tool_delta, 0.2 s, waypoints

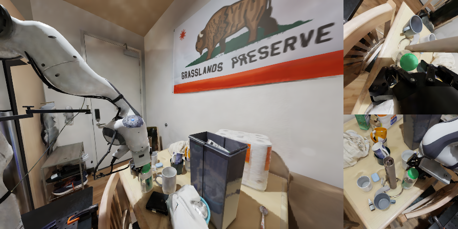R -154 367 511, -4 88 48, 37 -43 82, 78. Camera 530, 0 12 99, 100 0 0

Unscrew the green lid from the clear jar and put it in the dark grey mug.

R500500500500500500460
